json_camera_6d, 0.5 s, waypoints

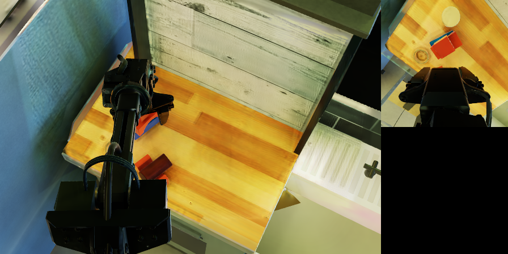R -77 -14 806, -2 37 93, 97 -23 11, 46. Camera 843, 0 -41 -91
{"arm": {"position": [-0.077, -0.014, 0.806], "rotation": [-0.259, -0.898, 0.357, 0.966, -0.233, 0.115], "gripper": 0.046}}

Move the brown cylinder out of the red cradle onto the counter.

{"arm": {"position": [-0.052, 0.023, 0.811], "rotation": [0.352, -0.869, 0.346, 0.936, 0.323, -0.140], "gripper": 0.047}}
